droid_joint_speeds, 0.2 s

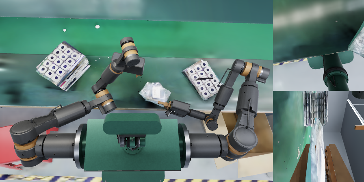R joints -16 66 91 126 82 89 39, 240 -148 98, 31 95 0, 1 0 100, 6. L joints -137 -138 134 -87 -15 148 -61, 357 19 228, 0 -1 -100, -22 -97 1, 72. Camera -45 -5 1122, 33 -1 -94, 0 -100 1

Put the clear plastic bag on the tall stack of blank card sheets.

[0.95, -0.17, -0.28, 0.10, -0.33, -0.27, 0.80, 1.00, 0.00, 0.00, 0.00, 0.00, 0.00, 0.00, 0.00, 0.00]
